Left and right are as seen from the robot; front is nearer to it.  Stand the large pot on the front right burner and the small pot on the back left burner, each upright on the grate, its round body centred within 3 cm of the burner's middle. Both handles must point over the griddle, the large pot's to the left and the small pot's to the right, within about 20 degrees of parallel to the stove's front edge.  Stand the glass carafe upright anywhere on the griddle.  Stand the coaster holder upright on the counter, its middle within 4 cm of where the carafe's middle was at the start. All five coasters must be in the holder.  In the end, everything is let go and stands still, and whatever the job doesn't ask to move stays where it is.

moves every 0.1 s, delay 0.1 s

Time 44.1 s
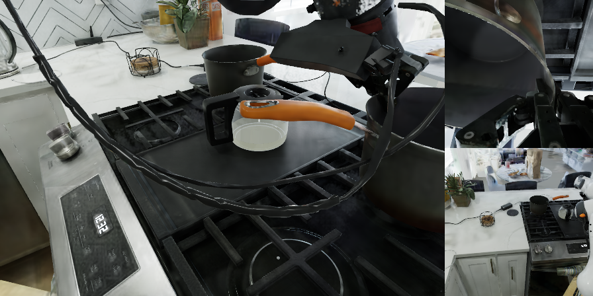C534 R561553348549586514455511589005e410491330

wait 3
R499494499
R499488499
R499479499
R499470499
R499470500
R499473499
R499477498
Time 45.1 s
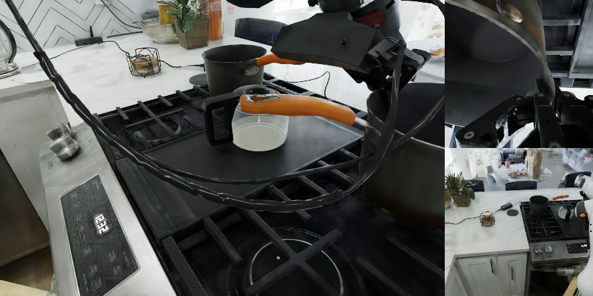C534 R561551348549586515454511588005e410491330

R499480497
R498481497
R498481497
R498483497
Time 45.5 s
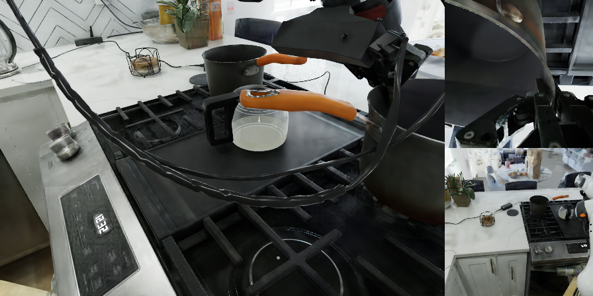C534 R561549349549586515455511588005e410491329

R498488497
R498494498
hold
R500503500
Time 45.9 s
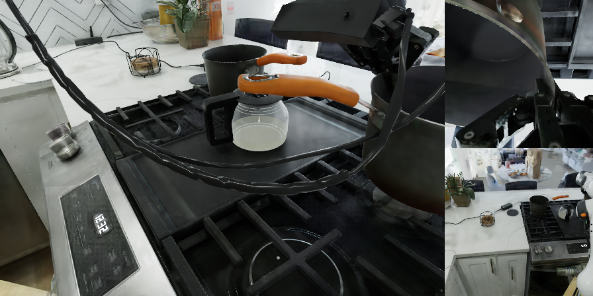C534 R561544348549586515455511589005e410490329

R500504501
R501503501
R501503501
R501503500
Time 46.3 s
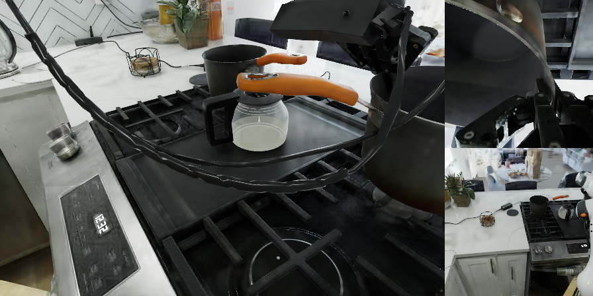C534 R561544348549586514455511589005e410490329

R501503499
R501502499
hold
hold
